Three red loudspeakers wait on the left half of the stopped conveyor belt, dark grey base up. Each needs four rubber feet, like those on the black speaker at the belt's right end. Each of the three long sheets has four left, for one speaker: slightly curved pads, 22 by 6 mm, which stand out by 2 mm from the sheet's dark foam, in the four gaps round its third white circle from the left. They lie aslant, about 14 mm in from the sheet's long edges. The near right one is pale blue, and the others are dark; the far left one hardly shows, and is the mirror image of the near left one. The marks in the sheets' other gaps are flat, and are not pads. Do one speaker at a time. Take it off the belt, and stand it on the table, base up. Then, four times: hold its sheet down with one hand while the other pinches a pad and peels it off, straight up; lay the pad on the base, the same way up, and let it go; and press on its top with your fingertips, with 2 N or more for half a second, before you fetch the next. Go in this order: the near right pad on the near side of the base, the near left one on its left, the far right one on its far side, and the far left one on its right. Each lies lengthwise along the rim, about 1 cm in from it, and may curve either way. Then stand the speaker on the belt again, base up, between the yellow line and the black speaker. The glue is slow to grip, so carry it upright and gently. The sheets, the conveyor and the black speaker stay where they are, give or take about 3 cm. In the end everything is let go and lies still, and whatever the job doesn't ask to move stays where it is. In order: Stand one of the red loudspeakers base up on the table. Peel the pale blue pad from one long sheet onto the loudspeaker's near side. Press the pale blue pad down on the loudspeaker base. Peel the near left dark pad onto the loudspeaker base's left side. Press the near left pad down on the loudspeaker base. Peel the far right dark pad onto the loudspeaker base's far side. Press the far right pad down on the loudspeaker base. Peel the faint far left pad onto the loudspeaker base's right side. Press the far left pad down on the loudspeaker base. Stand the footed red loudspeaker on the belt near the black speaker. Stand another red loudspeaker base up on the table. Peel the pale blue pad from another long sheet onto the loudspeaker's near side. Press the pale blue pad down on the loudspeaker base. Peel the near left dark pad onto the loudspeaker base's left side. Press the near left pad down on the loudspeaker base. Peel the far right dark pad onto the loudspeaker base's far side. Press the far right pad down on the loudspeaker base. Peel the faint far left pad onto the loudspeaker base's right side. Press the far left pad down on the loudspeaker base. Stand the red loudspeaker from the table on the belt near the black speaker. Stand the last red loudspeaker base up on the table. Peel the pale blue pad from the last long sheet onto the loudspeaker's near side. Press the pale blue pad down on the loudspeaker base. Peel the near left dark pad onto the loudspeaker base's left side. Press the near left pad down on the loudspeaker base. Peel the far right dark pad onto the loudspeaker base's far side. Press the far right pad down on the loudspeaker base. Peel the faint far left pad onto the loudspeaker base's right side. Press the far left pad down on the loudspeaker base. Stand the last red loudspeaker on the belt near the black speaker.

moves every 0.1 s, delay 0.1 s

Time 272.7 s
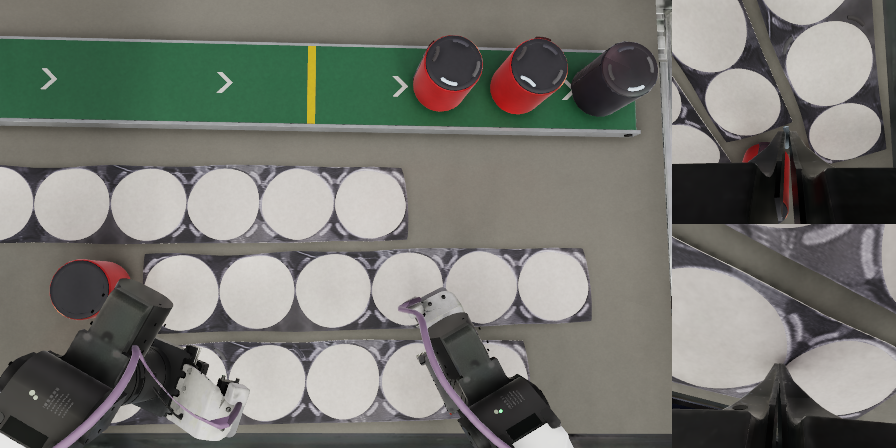C584 R553718218494599514589499545000 L457689226530595492471501404005

R497507499 L464479513500493497496
R497507499 L473480510500495497496
R497507499 L475484508499497498496
R497507499 L473486508498496498496
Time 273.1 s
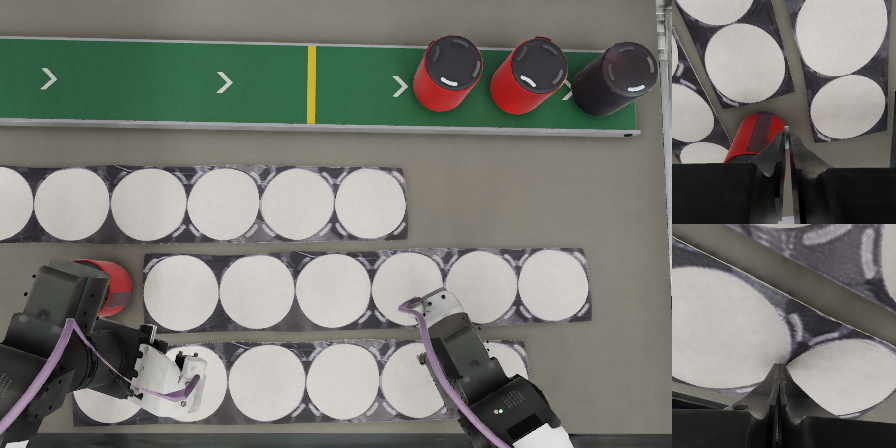C584 R553718218494599514589499545000 L447686231531595495481502402005

R497507499 L466487512498494498496
R497507499 L473488510499495498496
R497507499 L479491507499496497496
R497507499 L483493506499496497496
